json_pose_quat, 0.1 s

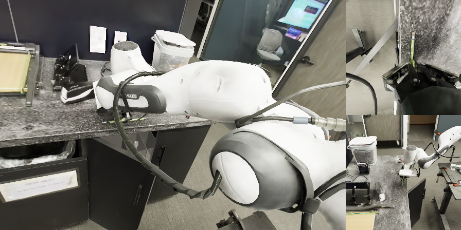R 799 197 17, 19 -12 -97, 98 8 19, 7. Camera 187 360 551, 69 -43 -59, -35 -90 25
{"arm": {"position": [0.799, 0.197, 0.017], "rotation": [0.113, 0.680, 0.724, 0.022], "gripper": 0.007}}

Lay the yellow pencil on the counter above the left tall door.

{"arm": {"position": [0.802, 0.195, 0.029], "rotation": [0.125, 0.689, 0.713, 0.027], "gripper": 0.000}}
